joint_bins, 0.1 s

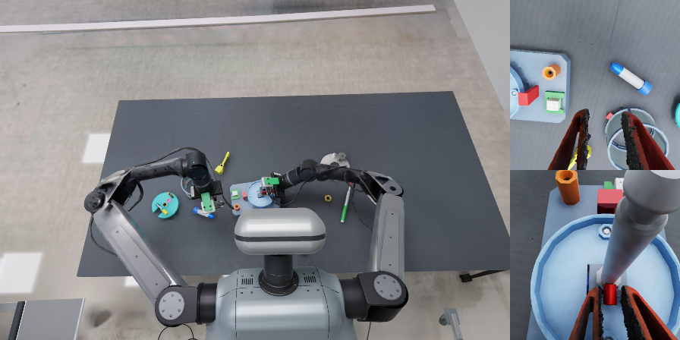R joints 19 152 -79 -1 -44 -32, 406 13 89, -8 69 -72, 99 11 0, 10. L joints -44 135 -55 -9 90 89, 341 217 217, -14 -2 -99, -17 98 0, 23. Camera 23 44 1189, 40 1 -92, -3 -100 -2

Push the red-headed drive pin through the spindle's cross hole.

128 128 128 129 128 127 64 128 128 128 128 128 128 63
